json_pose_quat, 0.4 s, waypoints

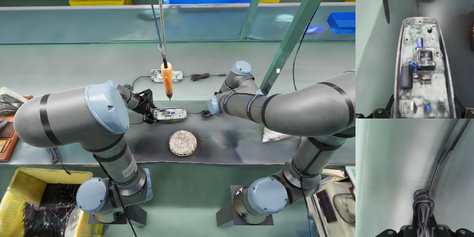R 459 -188 34, -6 23 -97, -97 -24 1, 16. L 432 120 37, 7 -57 -82, -99 -12 0, 71. Camera -139 -12 983, 50 2 -86, 1 -100 -2
{"right": {"position": [0.459, -0.188, 0.034], "rotation": [0.072, -0.781, 0.613, 0.098], "gripper": 0.016}, "left": {"position": [0.432, 0.120, 0.037], "rotation": [0.199, 0.713, -0.633, 0.224], "gripper": 0.071}}

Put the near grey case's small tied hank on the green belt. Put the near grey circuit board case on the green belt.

{"right": {"position": [0.579, -0.139, 0.033], "rotation": [0.075, -0.774, 0.621, 0.097], "gripper": 0.000}, "left": {"position": [0.572, 0.165, 0.036], "rotation": [0.209, 0.685, -0.665, 0.215], "gripper": 0.031}}
